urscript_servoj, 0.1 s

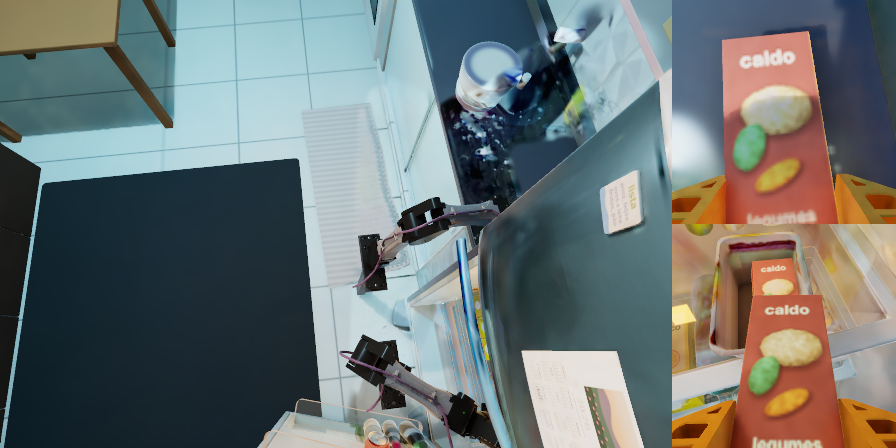R joints -37 58 46 -27 -17 -14, 278 -340 106, 77 -21 -60, -25 -97 1, 46. L joints 5 105 86 -32 5 6, 488 214 69, 63 -4 -77, -6 -100 0, 47. Camera -166 -89 1248, 4 31 -95, 99 -11 0
servoj([-0.6436, 1.0068, 0.8028, -0.4725, -0.2994, -0.2531]) # right
rq_move(128) # right
servoj([0.0842, 1.8289, 1.5041, -0.5665, 0.0894, 0.1117]) # left
rq_move(127) # left

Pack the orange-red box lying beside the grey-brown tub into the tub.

servoj([-0.6284, 1.1194, 0.8734, -0.4151, -0.3599, -0.2966]) # right
rq_move(156) # right
rq_move(153) # left
